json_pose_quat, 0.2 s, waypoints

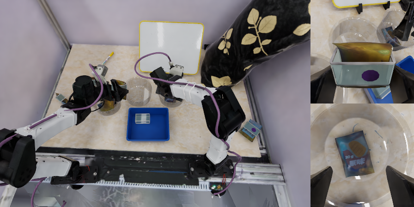R 373 -154 78, 59 -30 -75, -41 -91 3, 86. L 350 98 168, 72 -62 -32, -51 -78 37, 74. Camera -123 -47 864, 49 -2 -87, -5 -100 0
{"right": {"position": [0.373, -0.154, 0.078], "rotation": [0.091, 0.915, -0.191, 0.344], "gripper": 0.086}, "left": {"position": [0.350, 0.098, 0.168], "rotation": [0.307, 0.803, -0.125, 0.494], "gripper": 0.074}}

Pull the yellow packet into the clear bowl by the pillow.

{"right": {"position": [0.364, -0.145, 0.112], "rotation": [0.081, 0.914, -0.182, 0.355], "gripper": 0.087}, "left": {"position": [0.347, 0.098, 0.156], "rotation": [0.332, 0.843, -0.014, 0.423], "gripper": 0.033}}
